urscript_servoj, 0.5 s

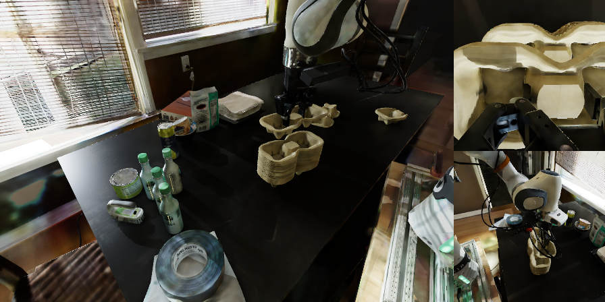R joints 10 -2 -25 -149 -3 145 12, 411 -111 202, -5 0 -100, 40 92 -2, 57. Camera 199 506 540, 50 -64 -58, -80 -59 -4
servoj([0.1717, -0.0316, -0.4345, -2.6023, -0.0452, 2.5284, 0.2105])
rq_move(91)

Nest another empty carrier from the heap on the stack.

servoj([0.1875, 0.0034, -0.4214, -2.6700, 0.0173, 2.6464, 0.1976])
rq_move(207)
